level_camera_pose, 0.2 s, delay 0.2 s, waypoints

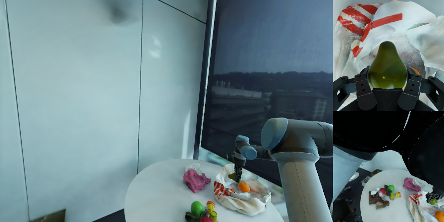R 539 568 877, 0 100 0, 33 0 94, 57. Camera 707, 1 14 99, 100 -7 0
R635642469500600500533500594057

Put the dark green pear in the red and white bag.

R638663473500600500527500596017
